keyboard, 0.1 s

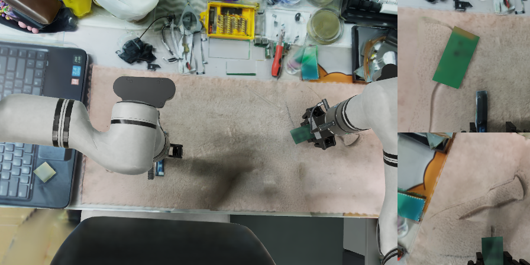R 327 817 112, 0 100 0, 37 0 -93, 31. L 11 818 62, 12 99 -1, 99 -12 -6, 45. Camera 862, 10 99 13, 99 -10 0

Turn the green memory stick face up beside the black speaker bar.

R> r1 x7
